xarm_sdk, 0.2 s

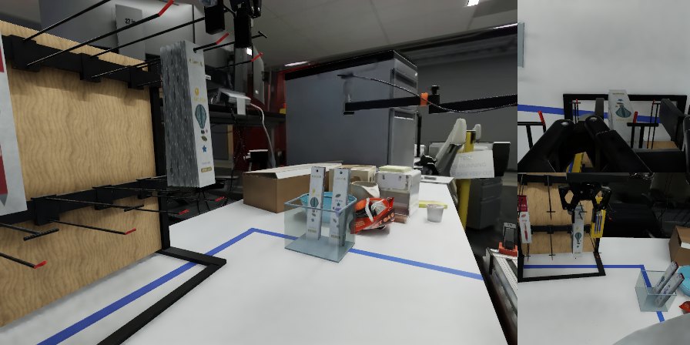R 398 136 391, -2 -1 -100, -9 100 -1, 53. Camera 191 398 267, 54 -83 -13, -84 -54 -2
arm.set_servo_cartesian([397.7, 135.9, 391.3, -179.5, -1.1, -174.7])
arm.set_gripper_position(523)

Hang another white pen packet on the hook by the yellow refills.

arm.set_servo_cartesian([342.6, 124.8, 387.2, -180.1, -0.9, -180.5])
arm.set_gripper_position(528)
